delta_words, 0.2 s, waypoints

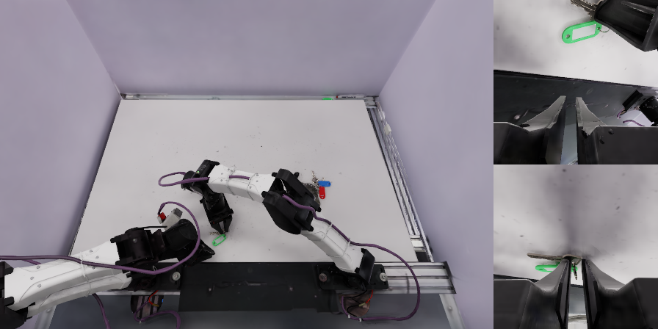R -78 840 261, 5 98 -20, 92 3 38, 10. L -111 790 173, 44 85 30, 66 -53 53, 13. Camera 854, 0 86 52, 100 0 0

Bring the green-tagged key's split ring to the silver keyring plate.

R left 3 up 5 tipaway 1 tipleft 1 close 1 L right 0 tipaway 0 close 1
